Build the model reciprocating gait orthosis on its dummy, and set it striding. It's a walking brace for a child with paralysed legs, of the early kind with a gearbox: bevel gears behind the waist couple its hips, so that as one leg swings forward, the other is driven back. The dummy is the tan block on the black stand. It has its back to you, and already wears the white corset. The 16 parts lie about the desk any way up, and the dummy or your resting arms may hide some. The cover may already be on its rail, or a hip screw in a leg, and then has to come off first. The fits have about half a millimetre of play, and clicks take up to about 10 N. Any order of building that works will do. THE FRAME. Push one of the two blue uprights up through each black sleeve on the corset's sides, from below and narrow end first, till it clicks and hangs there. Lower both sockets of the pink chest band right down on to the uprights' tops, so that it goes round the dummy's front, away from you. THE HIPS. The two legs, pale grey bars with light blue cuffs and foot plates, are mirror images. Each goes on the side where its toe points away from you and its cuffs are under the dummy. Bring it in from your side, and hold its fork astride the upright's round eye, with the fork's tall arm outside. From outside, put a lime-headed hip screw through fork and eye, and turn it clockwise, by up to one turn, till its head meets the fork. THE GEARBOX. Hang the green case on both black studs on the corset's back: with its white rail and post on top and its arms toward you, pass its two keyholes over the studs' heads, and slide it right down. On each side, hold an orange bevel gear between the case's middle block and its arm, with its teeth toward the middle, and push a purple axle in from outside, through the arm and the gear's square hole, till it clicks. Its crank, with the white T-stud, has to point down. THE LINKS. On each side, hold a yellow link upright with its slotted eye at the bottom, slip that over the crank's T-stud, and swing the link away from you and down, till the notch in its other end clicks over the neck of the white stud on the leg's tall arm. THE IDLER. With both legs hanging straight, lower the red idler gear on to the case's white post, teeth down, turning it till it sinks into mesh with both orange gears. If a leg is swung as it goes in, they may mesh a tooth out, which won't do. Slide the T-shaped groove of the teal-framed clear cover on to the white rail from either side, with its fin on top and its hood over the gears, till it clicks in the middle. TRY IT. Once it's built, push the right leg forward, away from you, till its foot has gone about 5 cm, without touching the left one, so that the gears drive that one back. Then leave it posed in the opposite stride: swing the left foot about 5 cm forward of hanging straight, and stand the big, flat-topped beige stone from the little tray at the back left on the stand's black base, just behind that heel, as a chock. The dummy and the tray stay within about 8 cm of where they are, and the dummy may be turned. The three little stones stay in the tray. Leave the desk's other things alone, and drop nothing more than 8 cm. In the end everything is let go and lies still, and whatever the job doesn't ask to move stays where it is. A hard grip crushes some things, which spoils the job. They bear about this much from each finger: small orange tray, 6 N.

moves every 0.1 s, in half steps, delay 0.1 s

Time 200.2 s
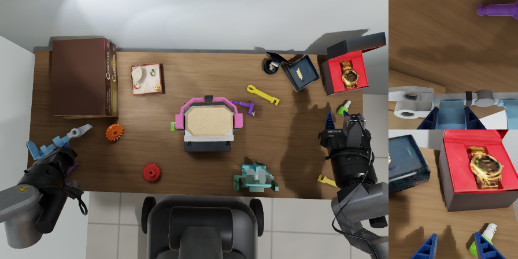C586 R598699275513558580598480499034e602633159 L395697251485586549412512453022e378584191

R511508497498520512500
R508508498498520512500
R509506500499520511500
R507506499500522512500
R507506499500520512500
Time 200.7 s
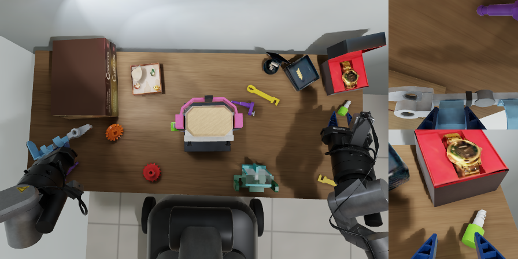C586 R601701273521562576598490481034e599635160 L395697251485586549412512453022e378584191

R504502500501512507500
R504502500501512507500e473520499
R504506498500516509500e464526498
R504508498499518511500
R504506498500516509500
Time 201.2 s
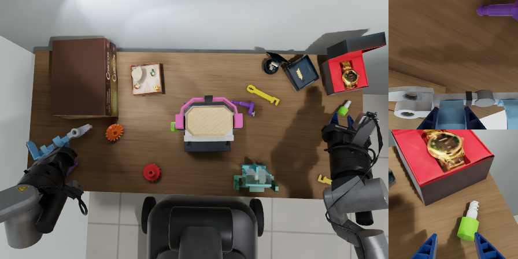C586 R603703272527564572595497468034e592640159 L395697251485586549412512453022e378584191

R504506498501516510500
R504508498501518510500e459526500
R505508498500518509500e452528503
R504508498501518510500
R502506497501518510500
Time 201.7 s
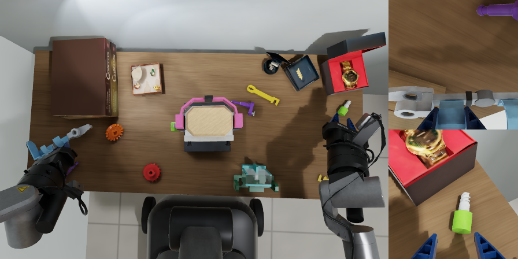C586 R604705271532566568589505454034e585645160 L395697251485586549412512453022e378584191

R500508496501518510500
R501506498501516510500
R502508497500516509500e452520507
R501504498500510504500e460516505
hold
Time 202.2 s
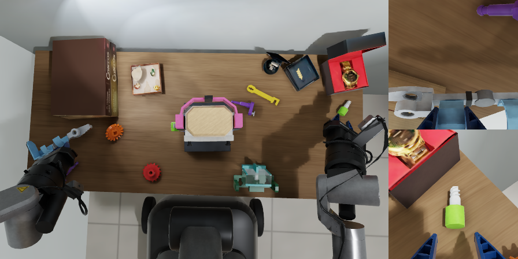C586 R604706270535569563581511443034e578649161 L395697251485586549412512453022e378584191

hold
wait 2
R503506506
R506510510498500496500
R506510513
R503510511498500496500
